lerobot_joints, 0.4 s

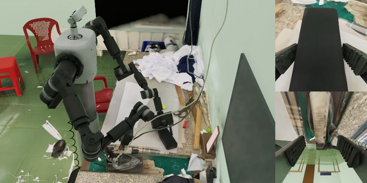R joints -37 41 33 -107 83 114 46, 327 -408 136, -34 -5 -94, 13 -99 0, 61. L joints -124 -115 155 -50 -21 47 -2, 578 -193 30, 29 -58 -77, -89 -45 1, 80. Camera 541 -1560 1297, -9 82 -56, 99 10 0
{"right_j1.pos": -37.4, "right_j2.pos": 41.2, "right_j3.pos": 33.2, "right_j4.pos": -107.4, "right_j5.pos": 82.8, "right_j6.pos": 114.4, "right_j7.pos": 46.4, "right_grip.pos": 76, "left_j1.pos": -124.3, "left_j2.pos": -114.9, "left_j3.pos": 155.1, "left_j4.pos": -50.3, "left_j5.pos": -20.5, "left_j6.pos": 47.1, "left_j7.pos": -2.4, "left_grip.pos": 100}

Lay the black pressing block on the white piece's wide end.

{"right_j1.pos": -37.4, "right_j2.pos": 41.2, "right_j3.pos": 33.2, "right_j4.pos": -107.4, "right_j5.pos": 82.8, "right_j6.pos": 114.4, "right_j7.pos": 46.4, "right_grip.pos": 77, "left_j1.pos": -126.9, "left_j2.pos": -114.9, "left_j3.pos": 159.4, "left_j4.pos": -45.9, "left_j5.pos": -24.8, "left_j6.pos": 43.1, "left_j7.pos": -3.7, "left_grip.pos": 41}
